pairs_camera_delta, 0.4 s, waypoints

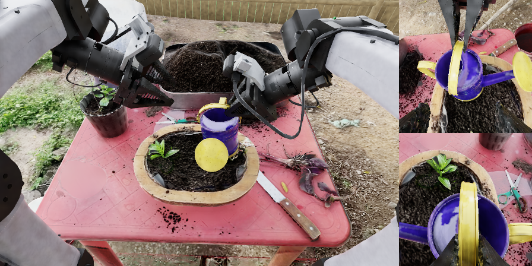R 67 -50 513, -72 32 61, 16 -78 60, 16. L -61 -82 465, 85 33 41, -3 81 -59, 54. Camera 574, -1 -68 -73

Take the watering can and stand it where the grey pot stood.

R: position x=-23 y=-11 z=-28 rotation rx=+2.5 ry=-9.9 rz=-1.8 grip=-16 | L: position x=+0 y=+0 z=+0 grip=+1
